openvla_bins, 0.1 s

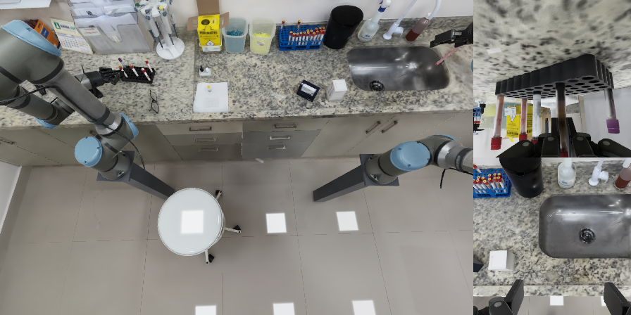R 763 -418 809, 0 -16 99, 100 0 0, 87. L -625 -461 1185, 62 -49 61, -73 -65 23, 10. Camera 1039, -1 -32 -95

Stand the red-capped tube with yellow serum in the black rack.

128 128 128 128 128 128 255 128 128 128 128 129 129 82
